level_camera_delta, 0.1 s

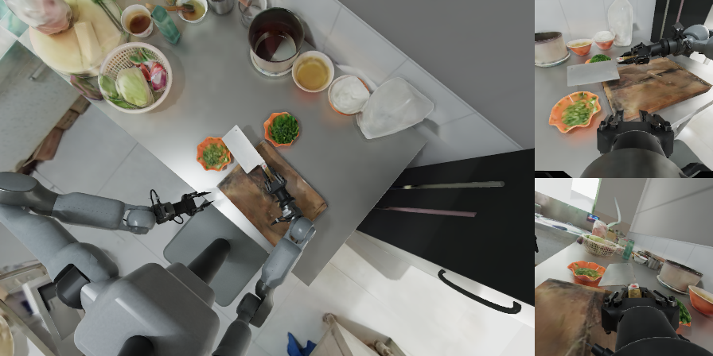R -10 1122 107, -51 22 84, 75 -36 55, 26. L -239 1122 -24, 74 61 29, 37 0 -93, 37. Camera 1230, 0 100 5, 100 0 0

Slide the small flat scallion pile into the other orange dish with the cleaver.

R512502487496501504474 L500500500500500500501
